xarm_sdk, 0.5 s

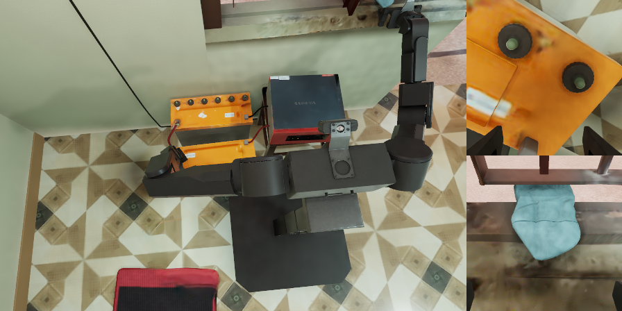R 647 -401 937, 89 0 -47, 1 -100 1, 99. L 232 537 471, 0 -4 -100, -53 85 -4, 57. Camera -165 293 1837, 29 -2 -96, -8 -100 0
right.set_servo_cartesian([647.0, -401.0, 937.5, 179.1, -62.3, 1.1])
right.set_gripper_position(839)
left.set_servo_cartesian([232.3, 536.7, 470.8, -177.9, -1.1, -148.1])
left.set_gripper_position(480)

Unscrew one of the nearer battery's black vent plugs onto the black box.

right.set_gripper_position(847)
left.set_servo_cartesian([216.5, 548.8, 446.3, -179.8, -0.7, -154.3])
left.set_gripper_position(490)
